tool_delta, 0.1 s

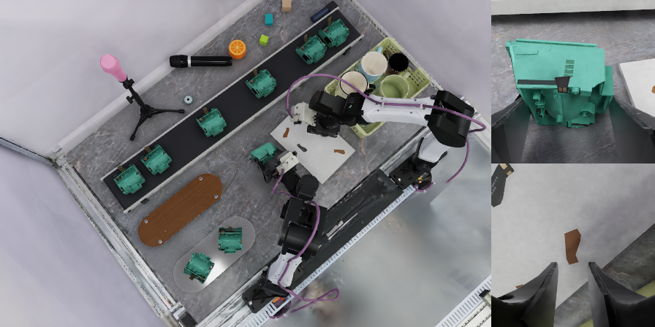R 248 1362 376, -34 94 1, 11 3 99, 26. L 72 1357 287, -59 15 80, 81 2 59, 64. Camera 1402, 0 98 19, 100 0 0

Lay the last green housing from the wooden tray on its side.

R510499494500504495499 L502501500500500499481
